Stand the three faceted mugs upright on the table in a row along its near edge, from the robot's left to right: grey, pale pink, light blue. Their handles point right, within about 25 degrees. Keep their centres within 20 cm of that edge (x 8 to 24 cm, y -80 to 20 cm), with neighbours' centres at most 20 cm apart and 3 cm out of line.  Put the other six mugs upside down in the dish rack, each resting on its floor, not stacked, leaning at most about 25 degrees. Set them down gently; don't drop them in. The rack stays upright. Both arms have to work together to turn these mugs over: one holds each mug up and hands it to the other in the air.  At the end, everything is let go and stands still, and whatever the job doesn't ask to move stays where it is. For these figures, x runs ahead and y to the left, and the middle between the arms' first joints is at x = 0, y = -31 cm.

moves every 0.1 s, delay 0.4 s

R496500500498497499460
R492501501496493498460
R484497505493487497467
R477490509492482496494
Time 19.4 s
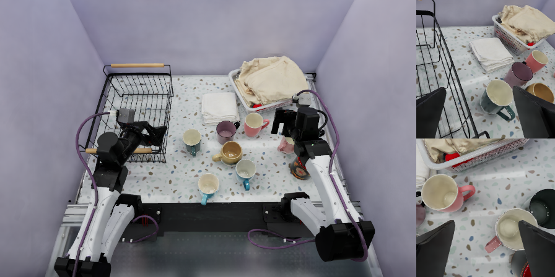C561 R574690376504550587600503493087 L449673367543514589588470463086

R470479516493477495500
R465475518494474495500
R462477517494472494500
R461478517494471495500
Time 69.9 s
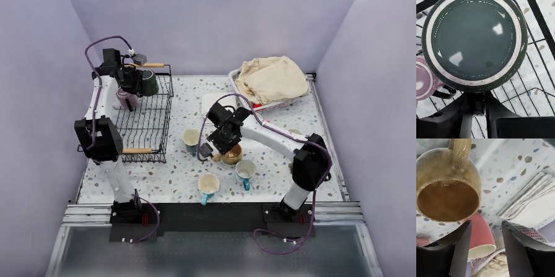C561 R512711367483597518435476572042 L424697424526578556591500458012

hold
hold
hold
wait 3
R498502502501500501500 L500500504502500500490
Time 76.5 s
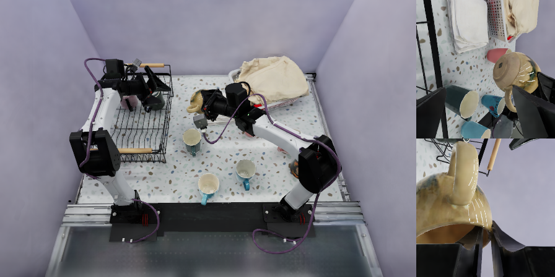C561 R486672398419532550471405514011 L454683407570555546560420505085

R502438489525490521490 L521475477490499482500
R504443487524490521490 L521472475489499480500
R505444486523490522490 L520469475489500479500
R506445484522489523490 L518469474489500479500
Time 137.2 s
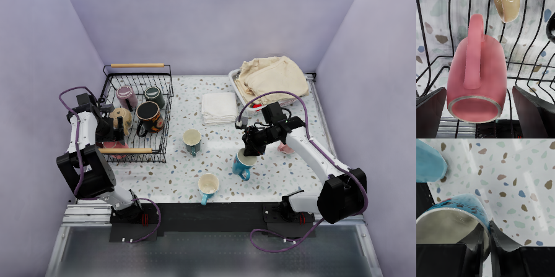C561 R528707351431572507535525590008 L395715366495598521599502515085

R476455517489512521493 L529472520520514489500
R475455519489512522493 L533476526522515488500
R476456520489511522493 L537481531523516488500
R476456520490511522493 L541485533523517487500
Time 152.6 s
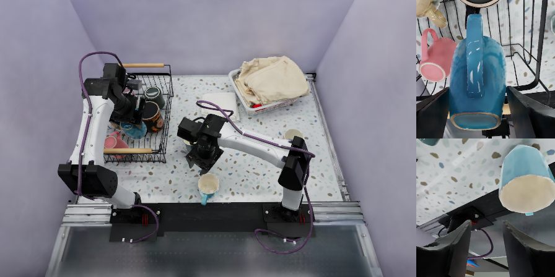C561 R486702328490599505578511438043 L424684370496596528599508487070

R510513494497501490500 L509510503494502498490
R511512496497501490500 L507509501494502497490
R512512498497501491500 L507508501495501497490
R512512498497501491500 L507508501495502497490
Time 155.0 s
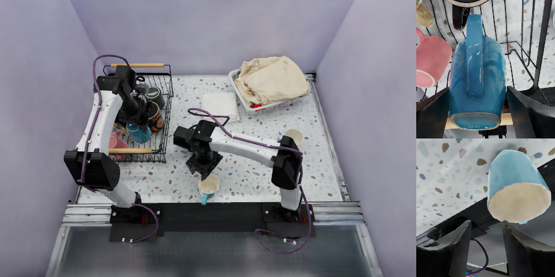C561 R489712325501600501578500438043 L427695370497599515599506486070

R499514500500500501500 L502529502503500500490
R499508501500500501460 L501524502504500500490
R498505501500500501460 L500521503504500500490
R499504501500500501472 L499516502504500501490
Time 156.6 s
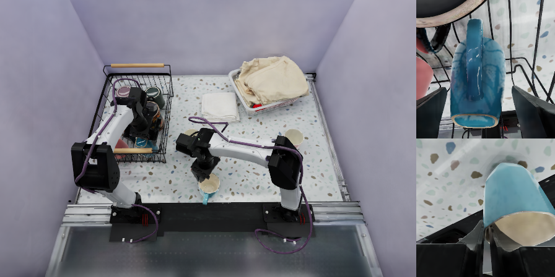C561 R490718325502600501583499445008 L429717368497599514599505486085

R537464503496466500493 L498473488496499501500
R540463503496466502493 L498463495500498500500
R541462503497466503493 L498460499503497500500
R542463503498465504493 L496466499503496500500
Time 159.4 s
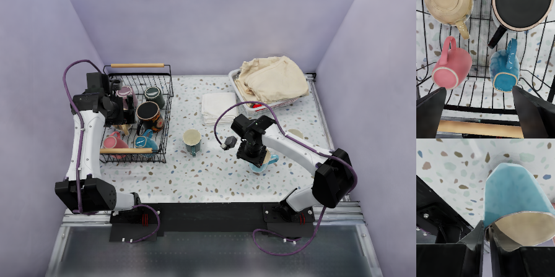C561 R544717339500600499541500591008 L413684374490588547599505513085

R500502503 L485490508509498500500
R501504501500498501535 L485490508510498501500
R501505499498498500535 L485490508510499501500
R501505499498498500530 L486491507509499501500
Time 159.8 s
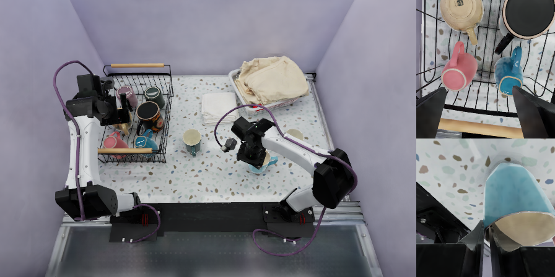C561 R544719339499600500541500591008 L408680374487583554598504518085

L486491507508499501500
R503495496497499499500 L489493507507500501500
R506490492495499498500 L492496506505500500500
R507476491494500498500 L494497506504501500500
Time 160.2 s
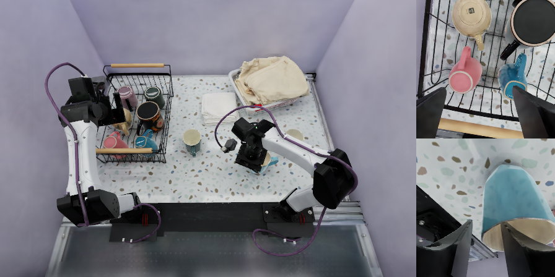C561 R544721339499600501540500592041 L404678374484579559597502522085

R507462492494502498500 L496497506503501500500
R509452502496506500500 L497498507502502501500
R512449508497509501500 L497499507
R514463503496508500500 L497499506
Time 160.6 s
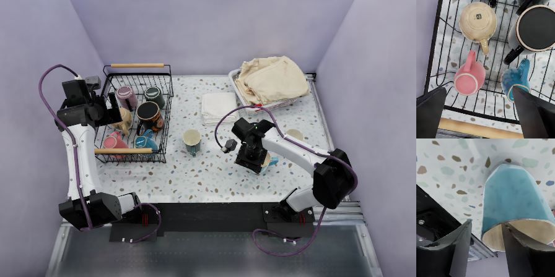C561 R545720339500600499540501592042 L402676374483576562597501525085

R519471506495509499500 L497499506
R524477510495510499500 L497499506
R524479514496510499500 L498500505
R527481520498512500500 L499501503
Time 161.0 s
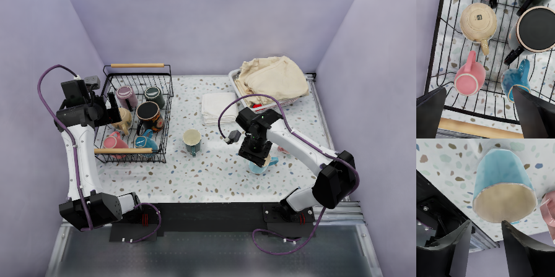C561 R548707343499600501548500588042 L401676374483576563597501525085

R529484520497512500500 L499502502
R527486520497511500500 L499502501
R531488522498512501500 L500502501
R531490522499512501500
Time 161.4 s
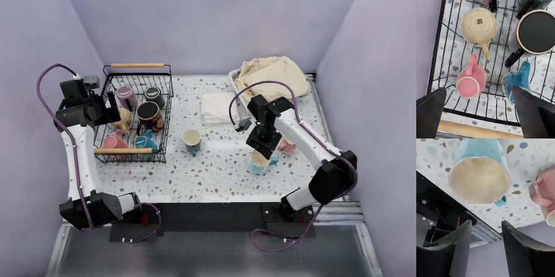C561 R555703347500600499559501581042 L401675375483575564597502524085

R530491521499511501500
R531493523500512501500
R532495523500513501500
R531496522500512501500
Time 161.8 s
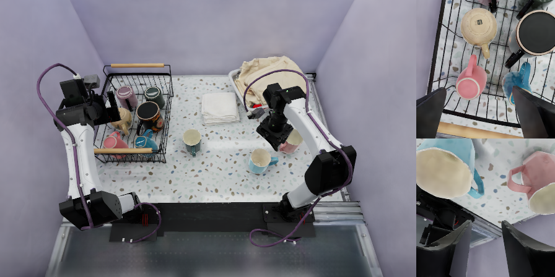C561 R565701355500600498571501571042 L400676375483575564597502523085

R533498524501513501500
R532499525502512501500
R531500525503512501500
R521498519503508501500
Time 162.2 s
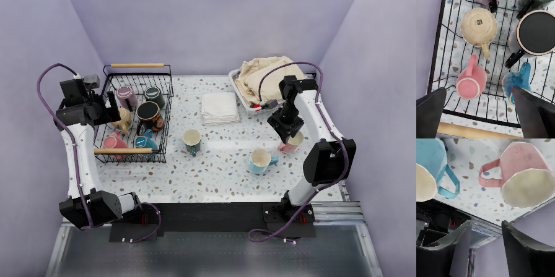C561 R577701362500600498583501556042 L400676375483575564597502523085

R517499517503506501500
R514499515503505501500
R515500516503505501500
R515501515503506501500
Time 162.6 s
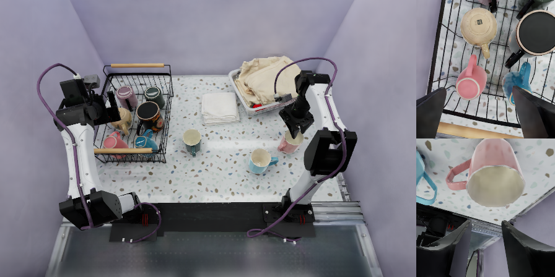C561 R586703367500600498589501545042 L400676375483575564597502523085

R513500513503505501500
R510498512503504501500
R505496511503502501500
R505496510503502501500
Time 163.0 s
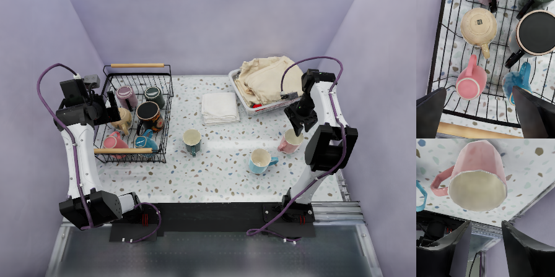C561 R591705370500600498592501540042 L400676375483575564597502523085

R506497509502503501500
R508498509502503501500
R508499509502504501500
R505497508502503501500
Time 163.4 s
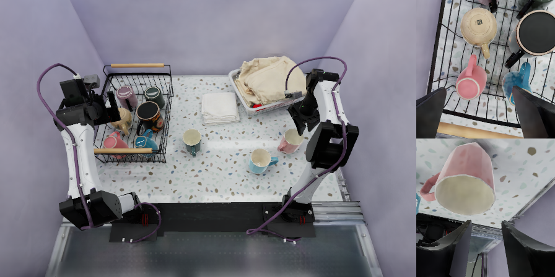C561 R594706372500600498593501536042 L400676375483575564597502524085

R502495508503502501500
R501494507503501501500
R500494507
R500494506
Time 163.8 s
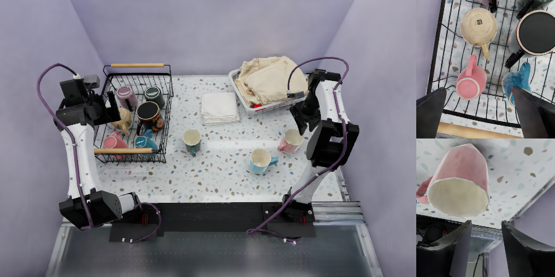C561 R596707372499600498594501534042 L400676375483575564597502524085

R500494506
R500495505
R500497502
hold
R498501499
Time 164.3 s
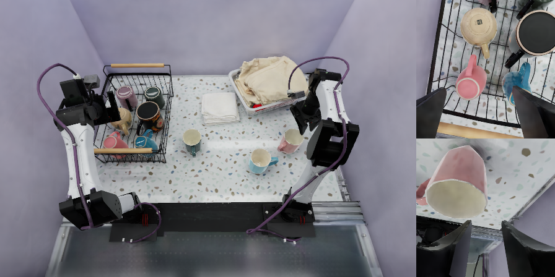C561 R597707374500600499594500534042 L400676375483575564597502524085

R498501498
R498500498
R498499498
R499499498
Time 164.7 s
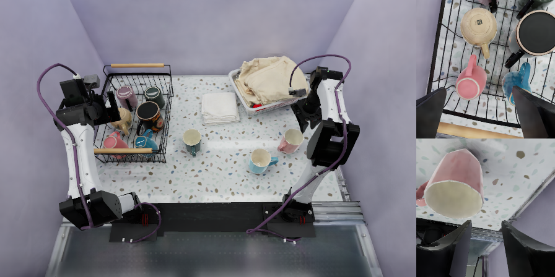C561 R598706375500600501594500533042 L400676375483575564597502524085

hold
hold
hold
hold
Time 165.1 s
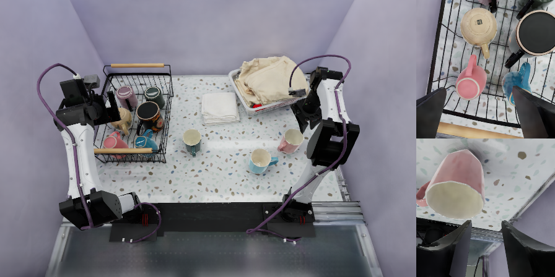C561 R597706375499600501594501533042 L400676375483575564597502524085

hold
R500503503501500499500
R501507505503500499500
R501516504503500499500
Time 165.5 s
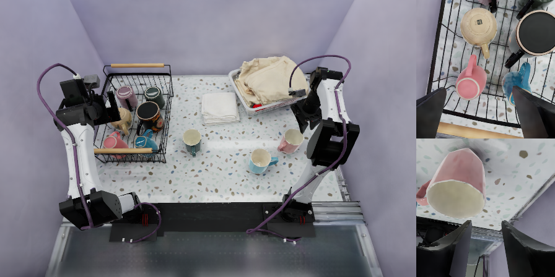C561 R597706374499600500594501533042 L400676375483575564597502524085

R501526503503500499500
R500533498
R500533497
R500528499503500499500
R500522500504500499500
R500515502504500499500
R500512500503500499500
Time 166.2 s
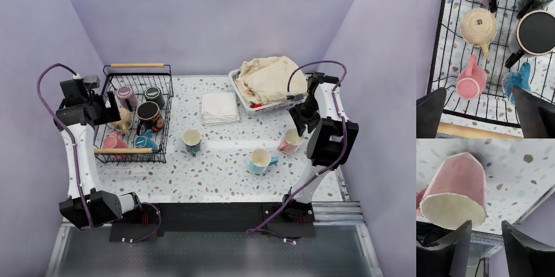C561 R597714373498600498594502533042 L400676375483575564597502524085

R500506500503500499460
R500504499502500499460
R500502499502500499472
R500502498502500499491
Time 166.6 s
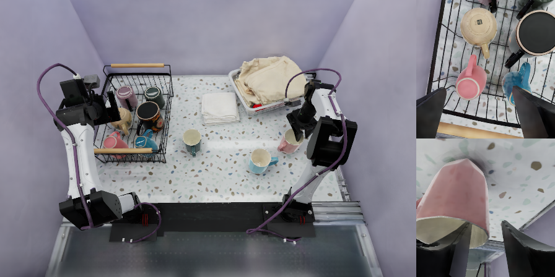C561 R597721372498600498595502533042 L400676375483575564597502524085

R500502498502500499491
R500502498502499499491
R500502498
R500502499
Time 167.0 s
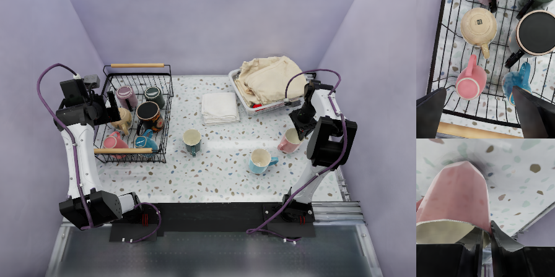C561 R597721373498600498595502532010 L400676375483575564597502524085

R500502499
R500502499
R499496497498499501491
R498490494497498501491
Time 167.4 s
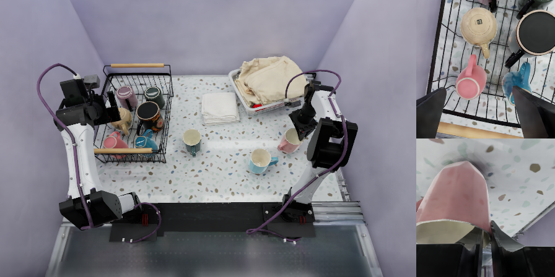C561 R597721372499600501595501532010 L401676375483575564597502524085

R495477499499494503491
R491464504501489504491
R487452512505485504491
R482447520509481504491
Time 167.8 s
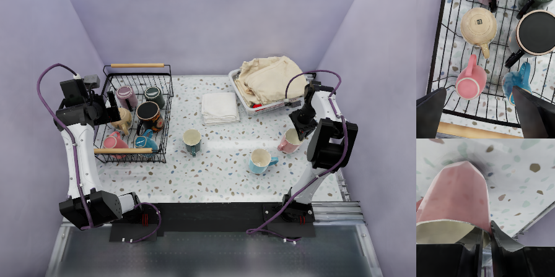C561 R597721372499600501595501532010 L401676375483575564597502524085

R479454517508481504491
R472455514508479504491
R469455512508477504491
R473459509507480503491
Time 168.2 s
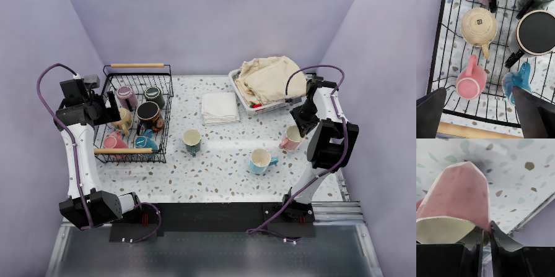C561 R596713376498600505592500540010 L401676375483575564597502524085

R468458509508478503491
R464459508508477503491
R469464505507480503491
R464464505508478503491
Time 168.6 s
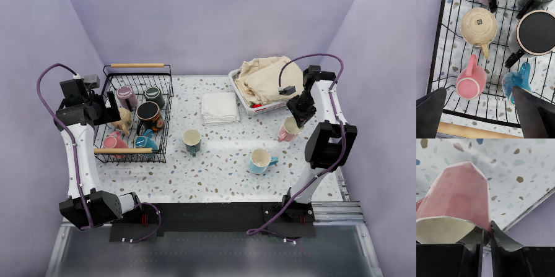C561 R590705381496599510584498554010 L401676375483575564597502524085

R461465503508477503491
R468468502507481502491
R462468503508478502491
R459469502508477502491
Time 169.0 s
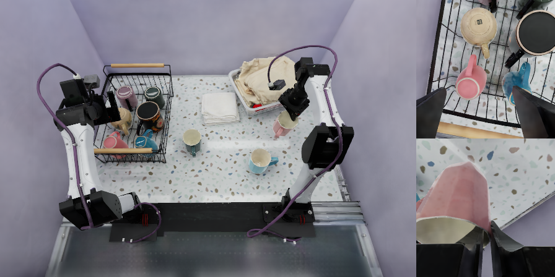C561 R580697385492599514572496570010 L401676375483575564597502524085

R468472501507481502491
R462473501508479502491
R460474500508477501491
R468477500507481501491
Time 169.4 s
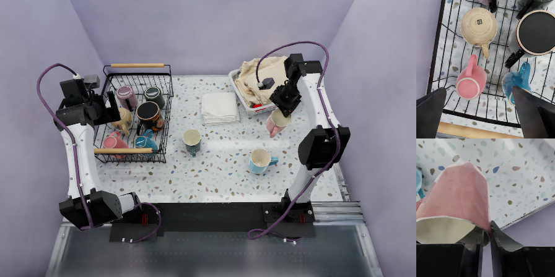C561 R572693386489598516559494580010 L401676375483575564597502524085

R462476500507478500491
R461478500507477500491
R469480500507481500491
R463484499506479499491
